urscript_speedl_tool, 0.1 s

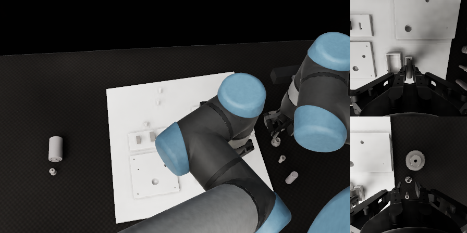R 264 687 357, 0 100 0, 99 0 16, 33. L 107 705 284, 0 100 0, 99 0 17, 14. Camera 760, 0 87 50, 100 0 0

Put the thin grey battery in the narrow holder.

speedl(in_tool([0.000, 0.000, 0.000, 0.00, 0.00, 0.00]), a=5) # right
rq_move(155) # right
speedl(in_tool([-0.004, 0.002, -0.009, 0.00, 0.00, 0.00]), a=5) # left
rq_move(255) # left
